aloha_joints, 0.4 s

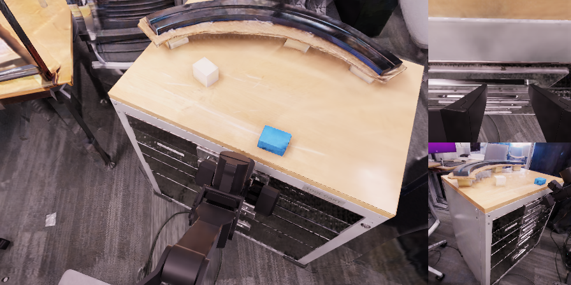R joints 8 96 38 14 6 4, 397 39 -82, 72 0 -70, 2 -100 2, 42. Camera 107 -30 591, 45 23 -87, 46 -89 0
[0.141, 1.678, 0.658, 0.249, 0.101, 0.075, 0.49]

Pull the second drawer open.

[0.034, 1.980, 0.447, 0.893, 0.027, -0.002, 0.49]
